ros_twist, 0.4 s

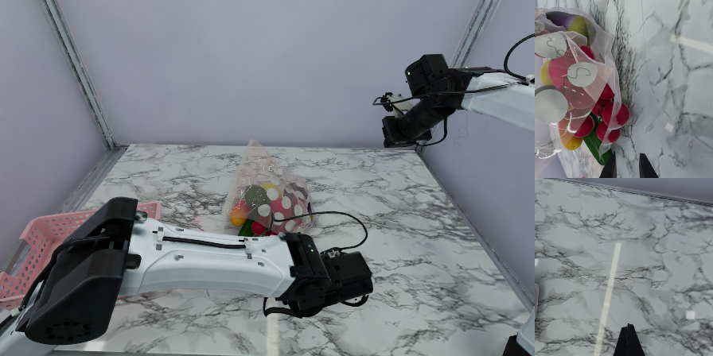R 489 -313 204, 54 10 -83, 18 -98 0, 0. L 231 -48 66, 74 7 -67, -64 -24 -73, 19. Camera -89 2 574, 76 -1 -65, 0 -100 2

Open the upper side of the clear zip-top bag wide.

right_twist: {linear: {x: 0.000, y: 0.000, z: 0.000}, angular: {x: 0.00, y: 0.00, z: 0.00}}
right_gripper: {position: 0.000}
left_twist: {linear: {x: 0.010, y: -0.025, z: -0.011}, angular: {x: 0.05, y: -0.01, z: 0.04}}
left_gripper: {position: 0.020}
